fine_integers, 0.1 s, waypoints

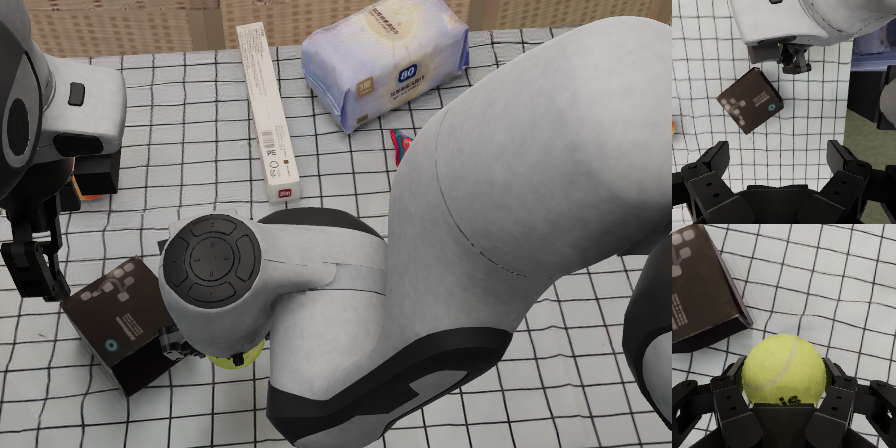R 346 131 106, 30 6 -95, 25 -97 2, 63. L 336 258 307, 0 1 -100, -100 -4 0, 85. Camera -70 37 914, 57 -2 -82, -4 -100 0
34555,13101,10568,-30574,-3867,-4855,6311,33551,25828,30712,-22580,21763,27,8494

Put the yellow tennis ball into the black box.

29765,17312,7821,-28652,-9267,-4550,2328,33550,25828,30710,-22580,21763,28,8493
